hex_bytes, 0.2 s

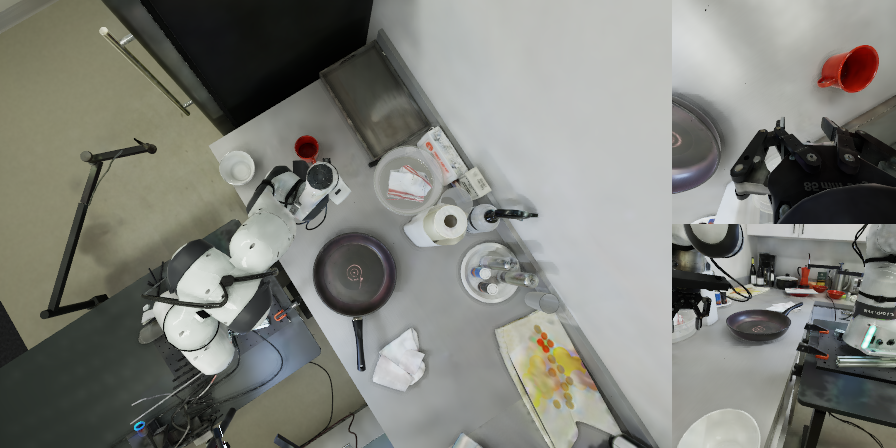R -16 1296 252, 5 98 17, -1 -17 98, 65. Camera 1433, 1 100 7, 100 -1 0

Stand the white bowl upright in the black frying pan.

9738037FE7EC836794447
